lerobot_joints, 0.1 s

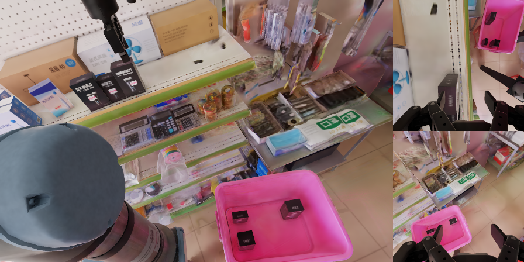R joints -71 -53 -112 -77 81 16, 375 -359 135, 50 0 -87, 1 -100 0, 88. L joints -64 -94 -66 -110 90 82, 508 394 167, 0 0 -100, -83 -55 0, 74. Camera 79 -16 463, 52 30 -80, 30 -94 -16
{"right_j1.pos": -71.2, "right_j2.pos": -52.6, "right_j3.pos": -112.1, "right_j4.pos": -76.5, "right_j5.pos": 80.8, "right_j6.pos": 15.7, "right_grip.pos": 100, "left_j1.pos": -64.2, "left_j2.pos": -94.2, "left_j3.pos": -66.3, "left_j4.pos": -109.7, "left_j5.pos": 90.0, "left_j6.pos": 81.9, "left_grip.pos": 85}

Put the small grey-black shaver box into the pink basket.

{"right_j1.pos": -71.2, "right_j2.pos": -52.6, "right_j3.pos": -112.1, "right_j4.pos": -76.5, "right_j5.pos": 80.8, "right_j6.pos": 15.7, "right_grip.pos": 100, "left_j1.pos": -60.4, "left_j2.pos": -97.1, "left_j3.pos": -66.4, "left_j4.pos": -106.5, "left_j5.pos": 90.0, "left_j6.pos": 85.5, "left_grip.pos": 85}
